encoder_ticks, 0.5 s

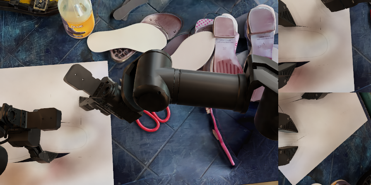R joints -57 -20 79 -93 -89 49 -37, 438 99 19, 34 37 -87, 74 -67 0, 31. L joints -20 58 -39 -115 -15 29 -77, 337 211 5, -7 -28 -96, -98 20 1, 83. Camera 147 14 1071, 25 -5 -97, -20 -98 0
1394,1820,2946,994,1040,2610,1625,31,1825,2706,1599,740,1877,2378,1169,83

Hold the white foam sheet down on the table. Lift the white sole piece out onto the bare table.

1394,1820,2946,994,1040,2610,1625,32,1820,2701,1597,750,1875,2369,1170,83
